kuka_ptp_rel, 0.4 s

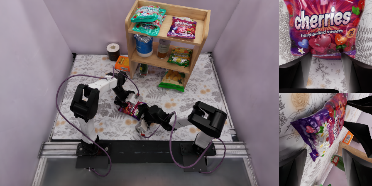R joints 58 97 28 35 -2 -92, 238 22 38, 41 73 -55, 26 49 83, 68. L joints -24 109 74 -57 24 93, 294 133 31, -19 -36 -91, -88 47 0, 58. Camera -177 21 951, 51 1 -86, 0 -100 -2

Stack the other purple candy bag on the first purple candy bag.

R: PTP_REL {A1 0.04, A2 0.51, A3 3.10, A4 -1.28, A5 -0.11, A6 -0.07}
R: GRIP(58.7)
L: PTP_REL {A1 0.09, A2 -0.14, A3 0.54, A4 -0.77, A5 0.08, A6 0.15}
L: GRIP(57.3)
